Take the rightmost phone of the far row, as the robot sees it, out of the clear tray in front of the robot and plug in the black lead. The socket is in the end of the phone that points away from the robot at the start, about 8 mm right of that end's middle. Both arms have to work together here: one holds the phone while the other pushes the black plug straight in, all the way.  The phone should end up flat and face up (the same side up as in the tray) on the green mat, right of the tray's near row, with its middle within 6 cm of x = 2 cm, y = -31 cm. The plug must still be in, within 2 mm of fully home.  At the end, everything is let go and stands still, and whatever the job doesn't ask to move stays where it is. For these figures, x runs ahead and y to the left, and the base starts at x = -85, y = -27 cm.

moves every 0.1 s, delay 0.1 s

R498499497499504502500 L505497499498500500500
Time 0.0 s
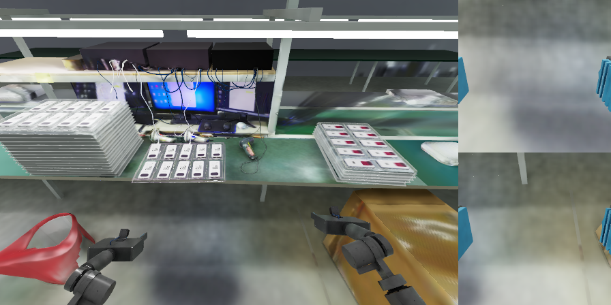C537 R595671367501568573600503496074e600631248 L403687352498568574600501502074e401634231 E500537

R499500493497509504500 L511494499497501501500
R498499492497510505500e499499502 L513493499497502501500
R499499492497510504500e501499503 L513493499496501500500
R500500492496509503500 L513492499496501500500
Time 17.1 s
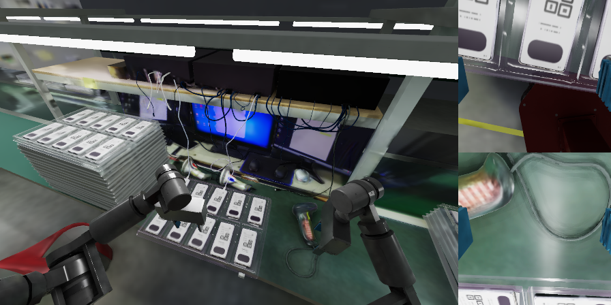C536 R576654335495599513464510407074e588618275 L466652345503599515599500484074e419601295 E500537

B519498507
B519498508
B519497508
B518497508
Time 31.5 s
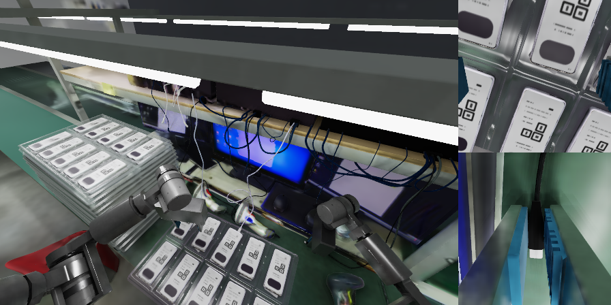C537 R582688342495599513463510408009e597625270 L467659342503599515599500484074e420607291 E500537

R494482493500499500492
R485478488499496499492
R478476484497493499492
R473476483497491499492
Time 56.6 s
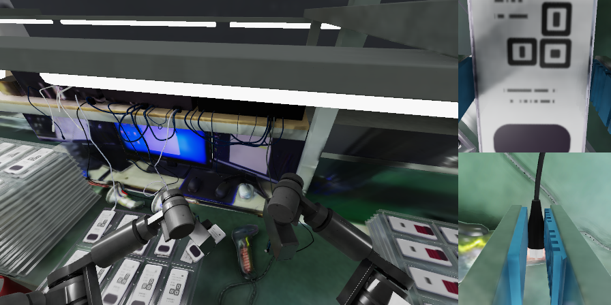C537 R537657321499600499512500401009e581607284 L481666330515598514568500427062e421612284 E500537

R495501500500499500492 L510495494500510500490
R494501500 L512495493500511500490e508499499
R496500500 L508497495500507500490e507501497
R496500500 L508497495500507499490
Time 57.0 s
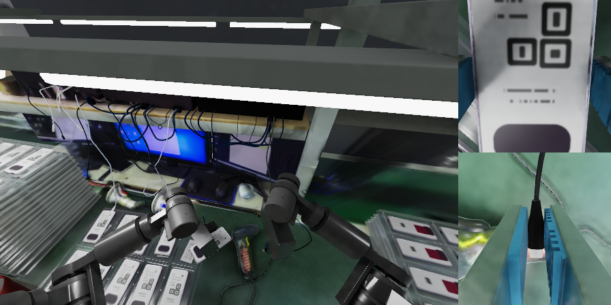C537 R535657322499600500512500401009e580606285 L485664328517598512558500419062e423611285 E500537

R494501500 L509495494500510500490
R494501500500499500492 L511495493500510500490
R496500500e502494505 L508496496500507500490
R496500500e502494505 L507497496500506500490
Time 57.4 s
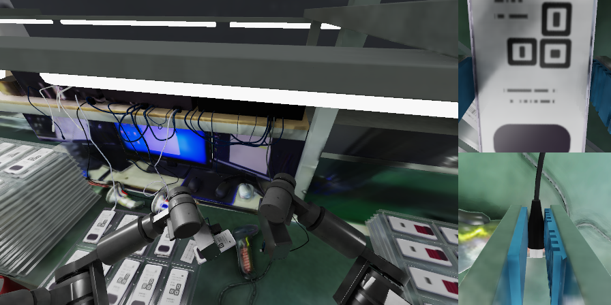C537 R533658322499600500513500401009e579606285 L489662326518598510547500412062e425610286 E500537

R497500500 L508496495500508500490
R496500499 L508496495500508500490
R496500499 L507496496500507500490
R497500499 L506497497500506500490
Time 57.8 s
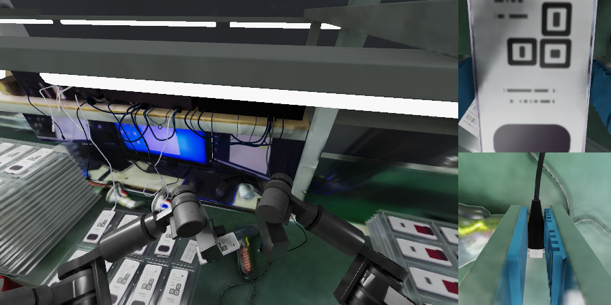C537 R531657322499600500514500401009e579604286 L492661324519598508537500407062e426609287 E500537

R497500499 L506498497500505500490e507500498
R497500499 L506498497500505500490e507501498
R498500499 L505497497500505500490
R498500499 L505497497500504500490
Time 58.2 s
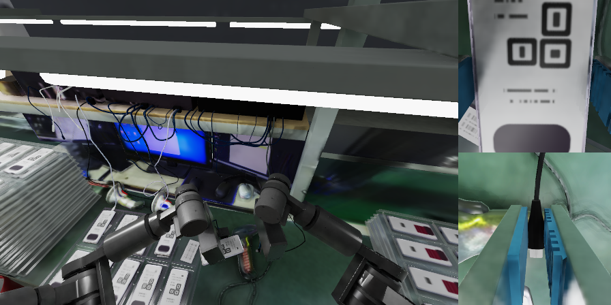C537 R530657322499600500514500401009e577604286 L494660322520598506529500404062e428608287 E500537

R498500499 L504498497500504500490
R498500500e502495504 L504498498500504500490
R498500500e503494505 L504498498500503500490
R499500500 L503498498500503500490
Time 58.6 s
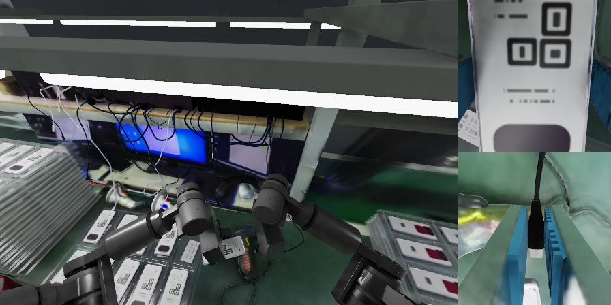C537 R528657321499600500514500401009e577603287 L496659321520598505524500403062e429607287 E500537

L502499498500503500490
L502499499
R499500499 L502499499500502500490
L503499499
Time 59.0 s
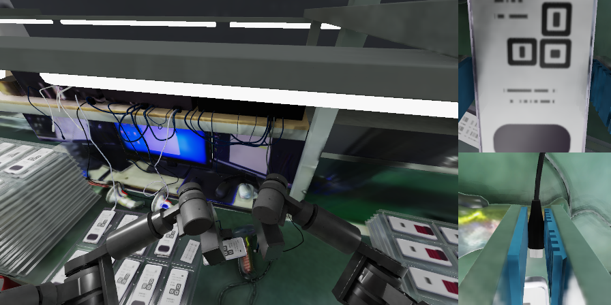C537 R528657322499600500514500401009e577603287 L496659321520598504521500402062e430607287 E500537

R499501500 L503499498500502500490
R498500500 L503498498500503500490
R498500499 L503498498500503500490
R498500499 L503498498500503499490
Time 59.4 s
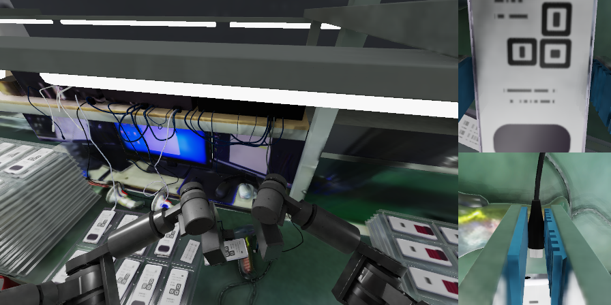C537 R528657322499600500514500401009e577602287 L498658320520598504518500402062e431606288 E500537

R498500500 L503499499500503500490
R498500500 L503499499500503500490
L502499499
hold
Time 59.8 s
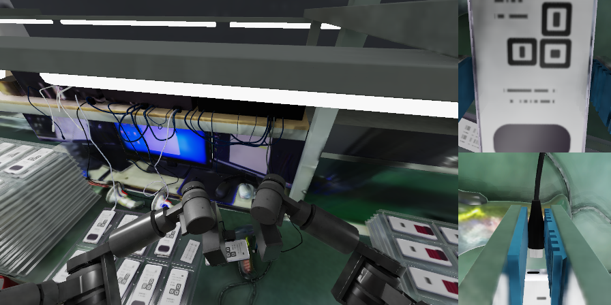C537 R527658321499600500514500401009e577602287 L499658319520598503514500401062e431606288 E500537

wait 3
R499500500
R497501500
R497501500
hold
